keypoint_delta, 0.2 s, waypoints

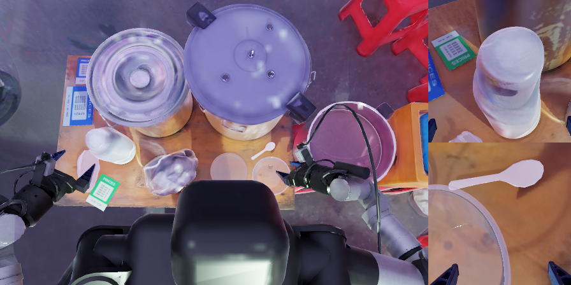R 262 1099 107, -52 78 35, 80 31 51, 70. L -416 905 113, 33 59 74, 91 0 -41, 103. Camera 1151, 0 98 18, 100 0 0

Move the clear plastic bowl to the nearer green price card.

R499500501503501502495498497
